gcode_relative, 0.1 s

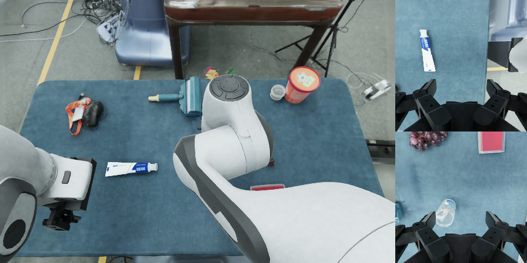R 462 -84 206, -2 1 -100, -100 0 2, 85. L 321 248 303, -4 2 -100, -100 4 4, 85. Camera 239 -27 856, 41 -1 -91, -2 -100 0

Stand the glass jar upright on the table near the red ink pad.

T1 G91 G1 X6.7 Y7.8 Z-11.0 A0.0 B-0.4 C0.5 S84.9
